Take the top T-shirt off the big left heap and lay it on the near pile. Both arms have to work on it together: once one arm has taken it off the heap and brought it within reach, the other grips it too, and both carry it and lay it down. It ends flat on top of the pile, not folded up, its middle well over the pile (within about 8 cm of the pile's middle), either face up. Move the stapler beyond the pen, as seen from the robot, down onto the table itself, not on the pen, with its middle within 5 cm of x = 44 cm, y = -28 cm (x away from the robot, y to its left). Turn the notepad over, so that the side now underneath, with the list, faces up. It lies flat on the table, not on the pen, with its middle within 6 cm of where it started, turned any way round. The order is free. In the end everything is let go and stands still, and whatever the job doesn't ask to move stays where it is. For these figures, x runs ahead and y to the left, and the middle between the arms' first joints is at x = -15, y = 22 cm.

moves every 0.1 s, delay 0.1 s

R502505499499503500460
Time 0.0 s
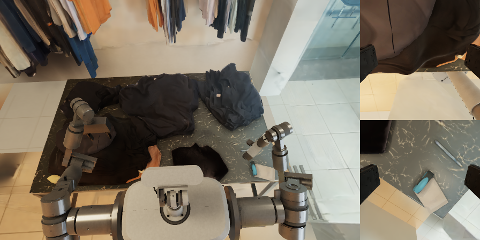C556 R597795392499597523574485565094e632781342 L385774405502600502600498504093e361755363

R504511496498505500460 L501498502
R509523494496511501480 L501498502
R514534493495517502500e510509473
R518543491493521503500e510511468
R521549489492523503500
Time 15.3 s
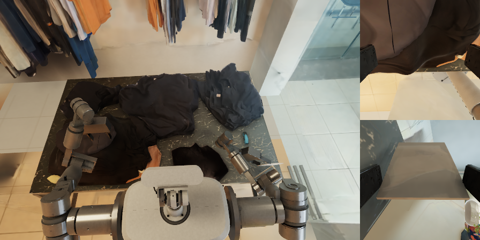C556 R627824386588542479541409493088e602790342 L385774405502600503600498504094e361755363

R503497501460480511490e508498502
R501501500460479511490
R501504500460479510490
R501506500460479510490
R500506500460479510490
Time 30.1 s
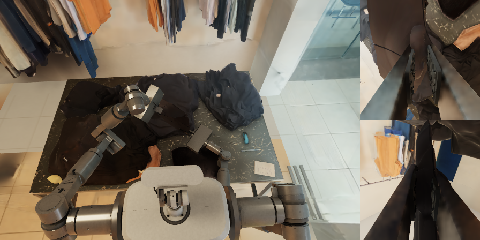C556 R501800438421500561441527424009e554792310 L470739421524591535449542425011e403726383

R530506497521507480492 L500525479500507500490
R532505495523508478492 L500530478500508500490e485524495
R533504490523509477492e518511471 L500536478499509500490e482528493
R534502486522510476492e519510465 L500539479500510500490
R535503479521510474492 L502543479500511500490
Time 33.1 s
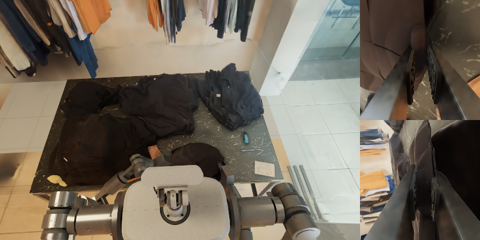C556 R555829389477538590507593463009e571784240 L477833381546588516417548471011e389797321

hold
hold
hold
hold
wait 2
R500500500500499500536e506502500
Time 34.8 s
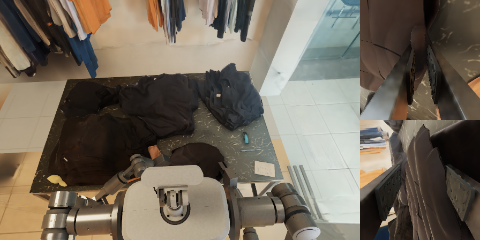C556 R562830384474537589507593463044e584783235 L478832381546587516418549471011e389797321

R538494477 L501500499500500499522
R533486480 L496496499500500500510
R527478483 L492492499
R518483488e506489488 L488483502
R511490493e502493493 L484474505e501497508
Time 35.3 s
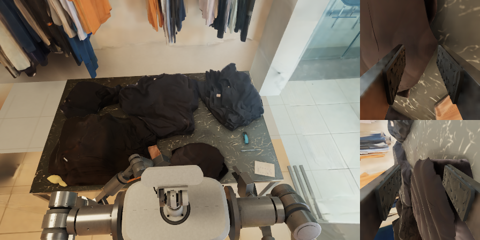C556 R579821375474537589508593464044e597777227 L475829380546587515418549470032e390797322

R505495497 L487470514e504493517
L493469520
L496477516
L498486509
L499494504
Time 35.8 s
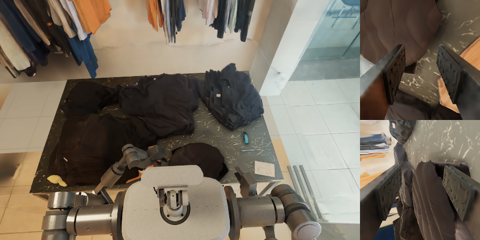C556 R580820374475537589507593463044e598776226 L470816387546587515418548470032e389793330

L500498501
hold
hold
hold
hold
hold
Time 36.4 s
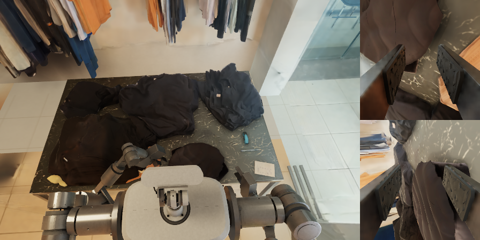C556 R580820374474537589508593463044e598776226 L470816387546587516418549470032e390792331

hold
hold
hold
hold
hold
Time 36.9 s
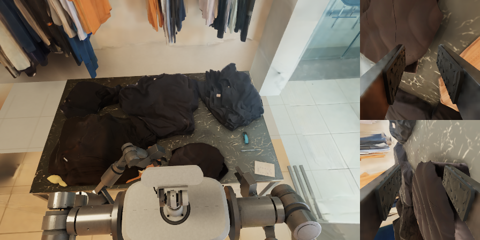C556 R580820374474537589508593463044e598776226 L470816387546587515418549470032e390793330

hold
hold
hold
hold
hold
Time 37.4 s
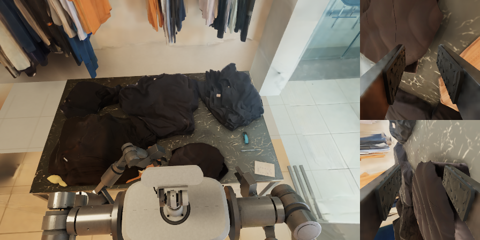C556 R580820374474537589508593463044e598776226 L470816387546587515418549470032e390793330

done
